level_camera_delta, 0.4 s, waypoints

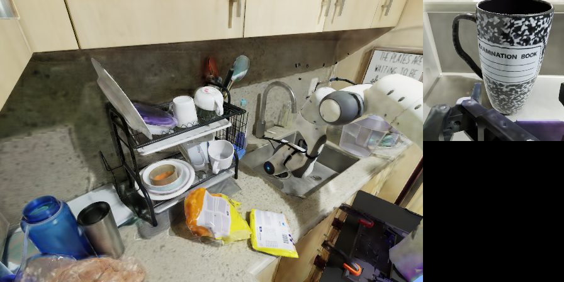R 531 699 978, 76 25 60, 61 1 -79, 88. Camera 630, 0 51 86, 100 1 0

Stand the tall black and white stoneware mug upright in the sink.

done
